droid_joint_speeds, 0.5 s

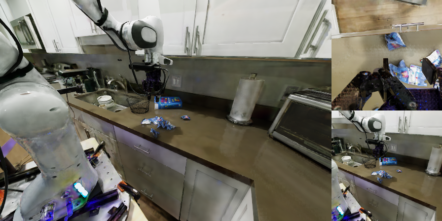R joints 5 -19 0 -143 -2 119 -4, 400 26 233, -9 -3 -100, -18 98 -1, 53. Camera 51 -422 448, 63 63 -45, 71 -70 1

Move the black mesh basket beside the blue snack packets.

[0.09, 0.19, 0.08, 0.16, 0.15, 0.08, 0.13, 0.40]
